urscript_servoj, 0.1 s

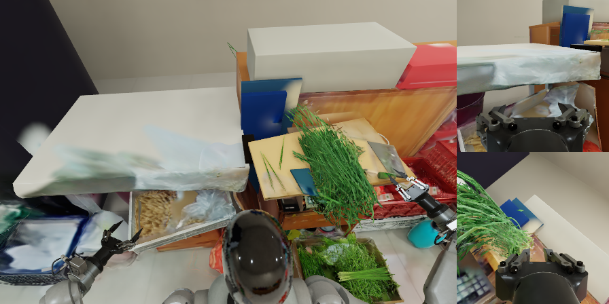R joints -99 29 113 85 50 17 -67, 371 -578 853, 85 49 17, 21 -63 75, 25. L joints 125 -54 -122 -120 -67 33 56, 307 446 695, 88 -40 -25, -41 -91 1, 97. Camera -117 50 1527, 69 -2 -72, -6 -100 -3
servoj([-1.7282, 0.5033, 1.9660, 1.4795, 0.8757, 0.2943, -1.1769]) # right
rq_move(189) # right
servoj([2.1748, -0.9386, -2.1324, -2.0994, -1.1606, 0.5811, 0.9800]) # left
rq_move(0) # left

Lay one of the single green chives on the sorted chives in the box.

servoj([-1.6991, 0.2812, 1.9476, 1.3452, 0.8234, 0.4600, -1.2066]) # right
rq_move(192) # right
